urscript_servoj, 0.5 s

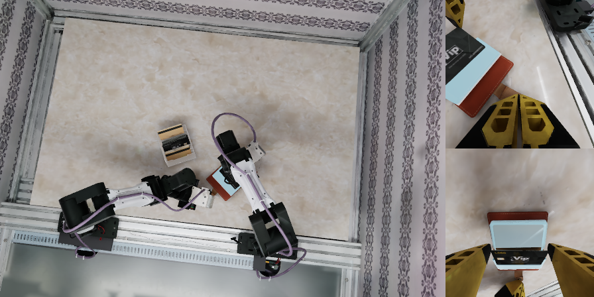R joints 29 94 57 -53 4 70, 241 -180 46, 4 -7 -100, -65 -76 2, 84. L joints -59 105 44 11 25 28, 132 -82 17, -9 -70 -70, -99 14 -1, 0. Camera 55 -150 1451, 18 2 -98, 11 -99 0
servoj([0.4985, 1.6421, 1.0013, -0.9186, 0.0684, 1.2187]) # right
rq_move(24) # right
servoj([-1.0267, 1.8373, 0.7692, 0.1896, 0.4448, 0.4862]) # left
rq_move(255) # left

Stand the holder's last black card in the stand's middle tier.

servoj([0.4055, 1.6709, 1.0495, -0.9324, 0.0392, 1.1075]) # right
rq_move(39) # right
servoj([-1.0289, 1.8804, 0.7585, 0.1840, 0.4216, 0.4918]) # left
